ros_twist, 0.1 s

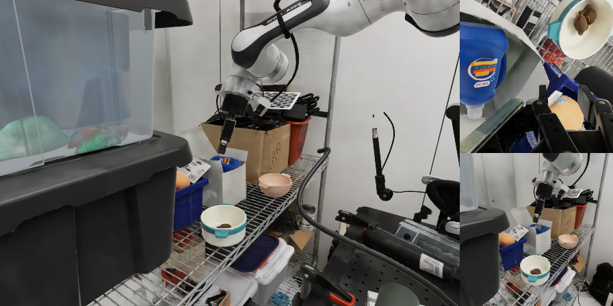R 703 -23 209, 0 44 -90, -62 71 34, 37. Camera 185 579 453, 60 -74 -30, -78 -63 0

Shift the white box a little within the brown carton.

twist: {linear: {x: -0.026, y: -0.022, z: -0.008}, angular: {x: -0.63, y: -0.25, z: 1.17}}
gripper: {position: 0.037}
